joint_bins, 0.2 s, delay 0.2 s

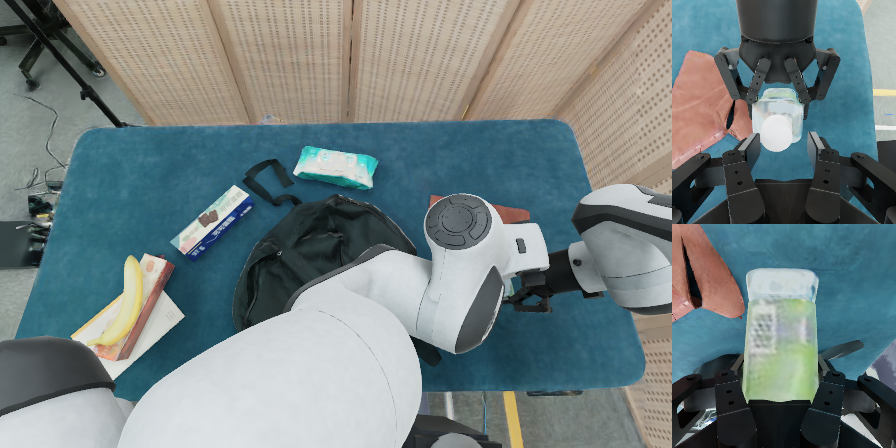R joints -28 5 1 -146 37 123 -17, 359 -320 114, -6 61 -79, -99 -10 -1, 53. L joints -61 11 5 -128 -40 159 18, 347 -269 203, 5 -45 -89, -99 -11 0, 45. Camera 172 -3 856, 38 3 -93, 7 -100 -1

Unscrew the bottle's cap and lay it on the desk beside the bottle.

128 128 128 128 128 128 128 39 123 128 133 128 126 127 67 2
